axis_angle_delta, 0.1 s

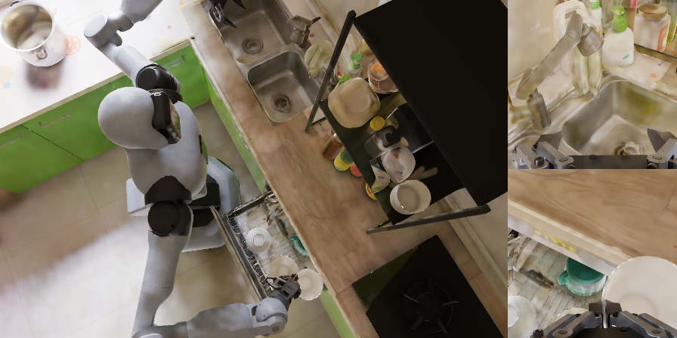R 368 -442 480, 42 29 -86, 72 -69 12, 4. L 300 561 643, 71 -42 -56, -51 -86 -1, 90. Camera 222 -351 1873, 3 23 -97, 99 -14 0

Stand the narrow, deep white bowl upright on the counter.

right position: 4.0 2.2 3.6; rotation: -0.13 -0.16 0.98 6.0; gripper: 0.0
